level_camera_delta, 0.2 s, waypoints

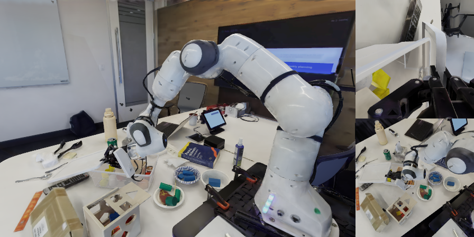R -354 500 758, -90 42 11, -41 -91 6, 10. Camera 650, 1 33 94, 100 -3 0

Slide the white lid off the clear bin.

R499503504501501502490
